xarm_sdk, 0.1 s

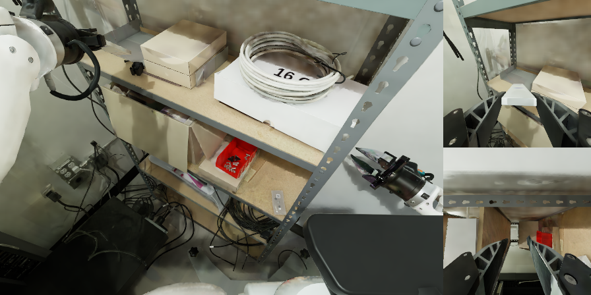R 403 -243 271, 75 67 0, 0 0 -100, 34. L 505 466 566, 93 5 -37, 6 -100 0, 46. Camera 21 159 800, 61 1 -79, 1 -100 0
right.set_servo_cartesian([403.0, -242.5, 271.3, -89.9, 0.0, -48.3])
right.set_gripper_position(372)
left.set_servo_cartesian([504.7, 466.2, 565.8, 179.7, -68.4, 3.6])
left.set_gripper_position(504)

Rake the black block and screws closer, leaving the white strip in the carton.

right.set_servo_cartesian([403.1, -242.4, 271.4, -89.8, 0.0, -48.2])
right.set_gripper_position(384)
left.set_servo_cartesian([477.7, 468.8, 557.5, 178.1, -71.4, 4.0])
left.set_gripper_position(22)
